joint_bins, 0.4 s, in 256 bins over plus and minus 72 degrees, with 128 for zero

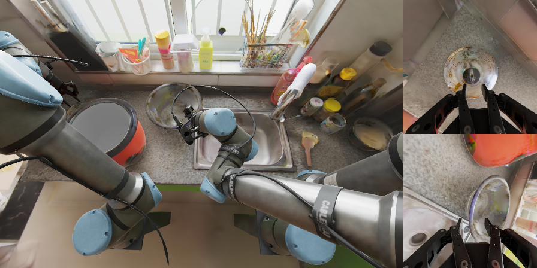R joints -29 -96 -133 -8 76 -72, 421 58 298, 45 37 -81, 63 52 58, 59. L joints -45 -113 -93 -66 90 2, 527 644 284, -1 -2 -100, 67 -74 1, 41. Camera 69 -6 917, 43 2 -90, 3 -100 -1

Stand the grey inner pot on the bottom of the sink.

128 128 150 92 136 175 201 130 139 138 107 127 141 154
